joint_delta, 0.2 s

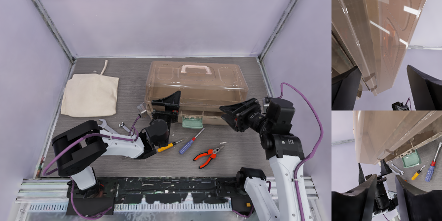R joints -8 39 41 -36 -31 65, 233 -219 242, 77 42 -47, -36 -32 -88, 36. L joints -63 101 42 60 -55 -89, 305 -43 216, 99 -15 0, 0 1 100, 85. Camera -112 -5 864, 49 1 -87, -1 -100 -1

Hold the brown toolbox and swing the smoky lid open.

R512466348580583693501 L500500500500500500499
